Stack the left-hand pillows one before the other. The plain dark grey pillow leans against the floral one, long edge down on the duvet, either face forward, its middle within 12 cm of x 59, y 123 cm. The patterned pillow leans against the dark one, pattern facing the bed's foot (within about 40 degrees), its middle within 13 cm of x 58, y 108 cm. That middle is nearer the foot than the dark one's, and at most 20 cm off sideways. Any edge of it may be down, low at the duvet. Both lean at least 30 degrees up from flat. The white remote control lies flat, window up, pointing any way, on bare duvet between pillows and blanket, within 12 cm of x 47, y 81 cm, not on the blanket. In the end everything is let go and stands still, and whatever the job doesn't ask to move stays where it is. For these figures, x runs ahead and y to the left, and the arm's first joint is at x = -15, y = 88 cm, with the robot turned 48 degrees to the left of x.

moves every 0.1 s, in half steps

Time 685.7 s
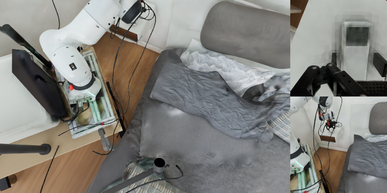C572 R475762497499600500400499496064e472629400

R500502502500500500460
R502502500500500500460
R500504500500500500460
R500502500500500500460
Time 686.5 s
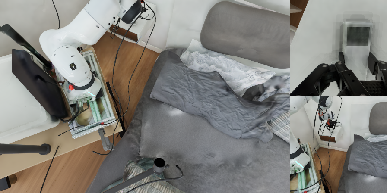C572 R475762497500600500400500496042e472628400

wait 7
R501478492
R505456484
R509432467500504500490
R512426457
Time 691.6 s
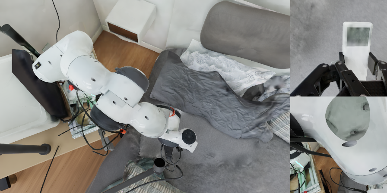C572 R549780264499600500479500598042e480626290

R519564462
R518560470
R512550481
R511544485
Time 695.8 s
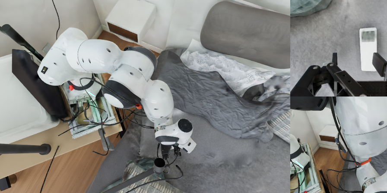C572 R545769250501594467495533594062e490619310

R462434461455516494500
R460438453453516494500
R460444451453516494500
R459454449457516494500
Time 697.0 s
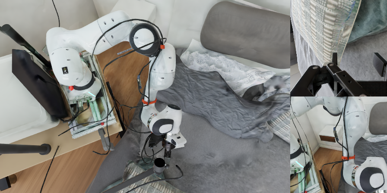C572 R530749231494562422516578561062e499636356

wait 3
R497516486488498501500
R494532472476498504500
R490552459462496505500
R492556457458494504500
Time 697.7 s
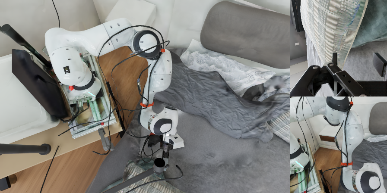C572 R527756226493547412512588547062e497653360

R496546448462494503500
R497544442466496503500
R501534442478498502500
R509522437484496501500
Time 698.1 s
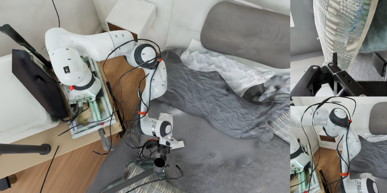C572 R526764215495528404508596528062e494671356

R501520442
R498518458
R504508474
R502506478
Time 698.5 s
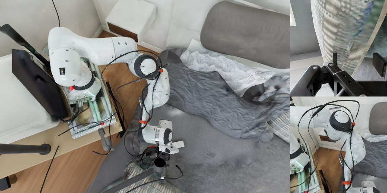C572 R526767207495527404508596527062e496671345

R501506486e504492476
R502502496e503492486
R502500504500500498460
R500498502500500500460
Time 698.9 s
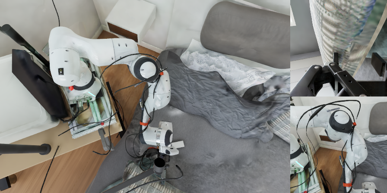C572 R526768205495527404509596527054e496670342

R498500502498500500460
R500500502498500500460
R500500502498500500461
R500502500500500500471
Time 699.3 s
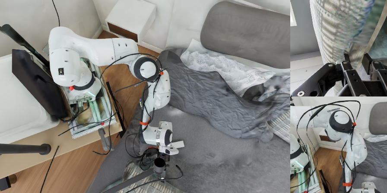C572 R526768205495526404508596526028e496670342

R500500498500500500473
R500500498500500500473
R500500498500500500473
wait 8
R500488504502500498490
R503474506
R505456514504500496490
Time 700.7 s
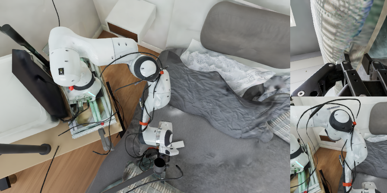C572 R525765205495528404510596527027e497667343

R512444521504500496490e519430512
R517432529503498494490e519414516
R514424527505498494490
R512422527505498494490
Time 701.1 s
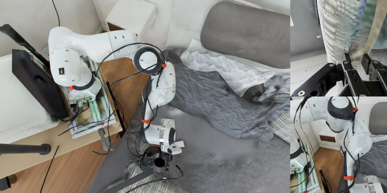C572 R528753208497532405513594532025e500653345

R511422531505498492490
R517414535503498492490e501422536
R515412531503500494490e498414528
R517414531505500494490
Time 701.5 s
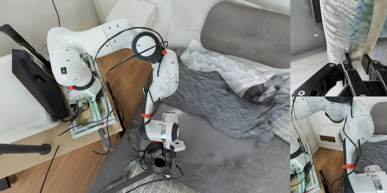C572 R531739213500536407518592536025e500641350

R519420536505498494490
R527424552507498493490
R533422557507498493490
R537424561512498495490
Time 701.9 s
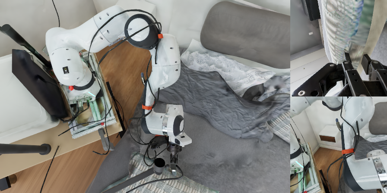C572 R538723223504544410523587544025e496623355

R537426561512498495490
R542430567512500495490
R544430570512500495490
R544432572512498497490
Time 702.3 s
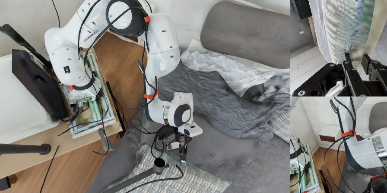C572 R548710237508553415527580553025e488603355

R542432571512498497490
R542434571512500495490
R546436572514498495490
R547438574514498497490
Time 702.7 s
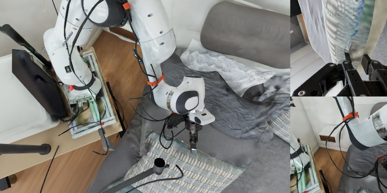C572 R558697251512561422531573561025e477588352

R544438570514498497490
R547444574512498497490
R551450578510498495490
R551464580508500497490
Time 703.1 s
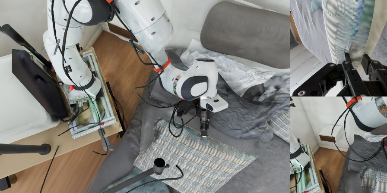C572 R568687265515567427533566568025e470580350

R553472584508498499490
R556484586
R556488586504500500490
R558496587
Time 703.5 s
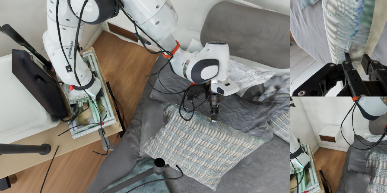C572 R578685280516570431534562571025e470581353

R560498589502498500490
R558500587502498500490
R558498585
R560498585500500500490
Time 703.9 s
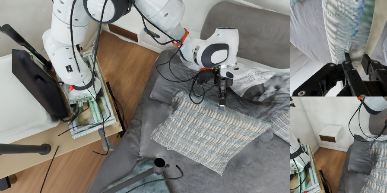C572 R592686300518572433534560573025e475587359

R560500587500500500490
R558502587
R553500584502500500490
R551504576
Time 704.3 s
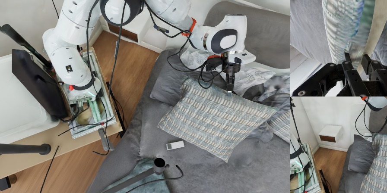C572 R603689317519573434535558574025e481596364

R546508572
R540516563500500502490
R533518559
R526520550
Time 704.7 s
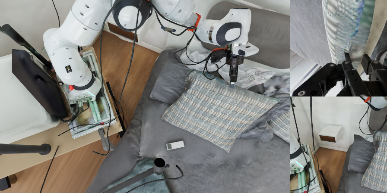C572 R611694329518574435535557574025e486606366

R522522544
R518524541
R515522535
R513516529496500500490
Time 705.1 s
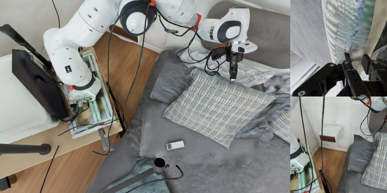C572 R615700335518573434534558574025e490613368

R511518529
R506518528
R502518526
R502516522
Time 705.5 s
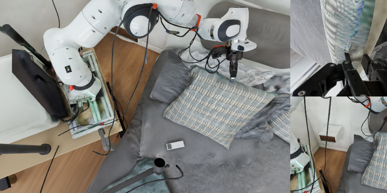C572 R617702338518572433535559573025e491618369

R499512516
R499508514
R499506514
R497506514
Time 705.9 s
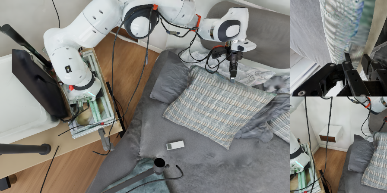C572 R617703339518572433535559573025e491619369

R497506514
R497504512
R497504510
R497502508
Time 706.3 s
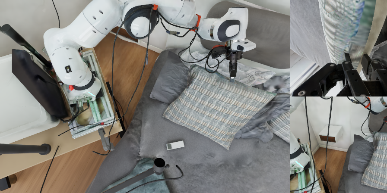C572 R617704339518572433535559573025e491619369

R497502506
R497502506
R496502504
R496500504
R496500504
R496500504500500502538
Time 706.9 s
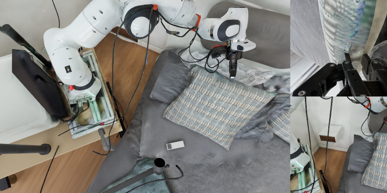C572 R617704340518572434535558573025e491619369

R496500502500500502538
R496500502500500502538
R501494494496500498529
R503494494498500498519
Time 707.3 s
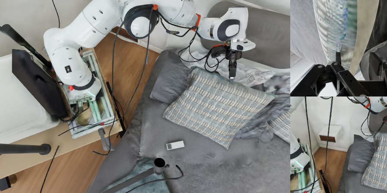C572 R616704340518573434535558573057e491619369

R502498500498500500510
hold
hold
hold
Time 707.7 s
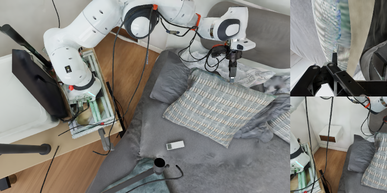C572 R616704340518572433535559573063e491619369

hold
hold
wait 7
R493484509
R485468517
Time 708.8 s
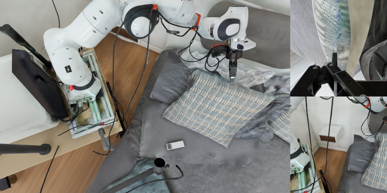C572 R616702341518572433535559573063e491618370

R472452525502502502507
R464448525502502504507
R452448520503504506509
R442448521503506508500
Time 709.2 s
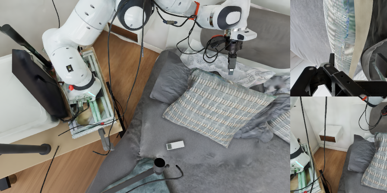C572 R609692346514574434534559573072e486608371

R425446521503508510507
R419444519505510512505
R411448516507510511509
R413450514507510511500
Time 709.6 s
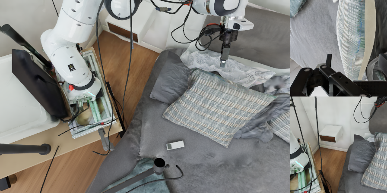C572 R593680350503577437535559573081e477596371

R415456511505508512508
R421458511505508512500
R433464510505508510505
R439468509505508508500
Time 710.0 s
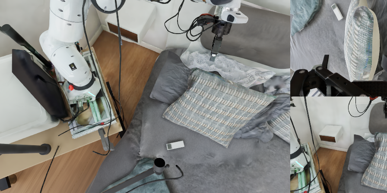C572 R578671353494580440535558573088e469586369

R466484505
R486498501
R500504498
R502504498
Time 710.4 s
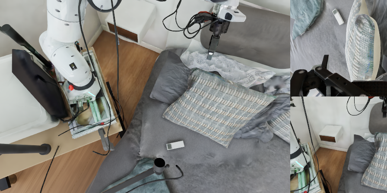C572 R575670353492580440535558573088e468584368

hold
hold
hold
hold
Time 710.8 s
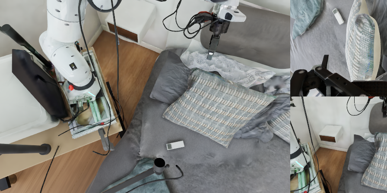C572 R575670353492580440535558573088e468584368

hold
hold
hold
hold
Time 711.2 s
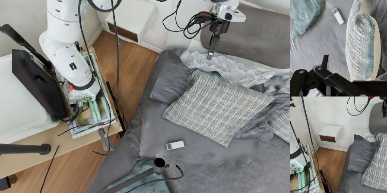C572 R575670353492580440535558573088e468584368

hold
hold
hold
hold
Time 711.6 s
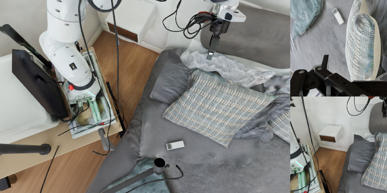C572 R575670353492580440535558573088e468584368

done
